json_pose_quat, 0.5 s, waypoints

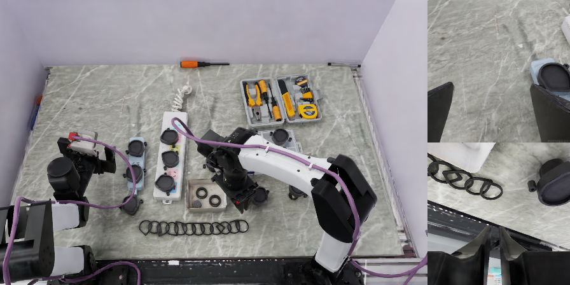R 165 -94 93, -7 -3 -100, 56 -83 -1, 10. L 345 311 106, 98 -13 -17, -15 -98 -10, 88. Camera -160 -4 976, 51 -2 -86, -1 -100 1
{"right": {"position": [0.165, -0.094, 0.093], "rotation": [0.005, 0.956, 0.291, -0.036], "gripper": 0.010}, "left": {"position": [0.345, 0.311, 0.106], "rotation": [0.009, 0.760, -0.091, 0.644], "gripper": 0.088}}

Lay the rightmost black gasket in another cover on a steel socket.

{"right": {"position": [0.143, -0.083, 0.057], "rotation": [0.004, 0.988, 0.154, -0.008]}, "left": {"rotation": [0.009, 0.759, -0.092, 0.644]}}
